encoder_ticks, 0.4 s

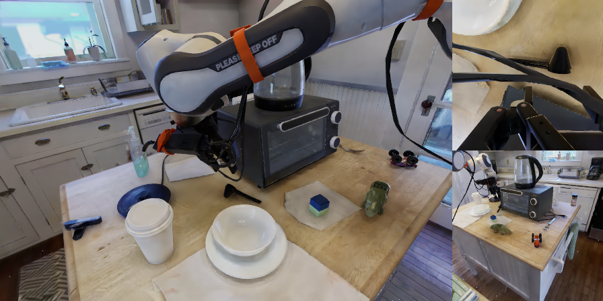R joints 10 60 21 -53 -34 93 105, 698 180 98, -13 -37 -92, 94 24 -23, 56. Camera 300 484 418, 70 -54 -47, -64 -77 -5
2158,2735,2289,1442,1658,3107,3240,56

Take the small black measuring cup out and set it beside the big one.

2188,2809,2269,1562,1658,3059,3252,56
